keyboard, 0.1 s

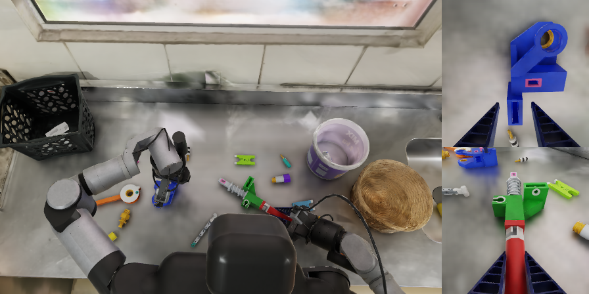R 201 1153 260, -77 43 48, 53 0 85, 24. L -145 1125 365, -1 100 -3, -97 -1 25, 44. Camera 1181, 1 92 40, 100 -1 0

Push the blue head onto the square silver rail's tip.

R> x24 L> f10 s1
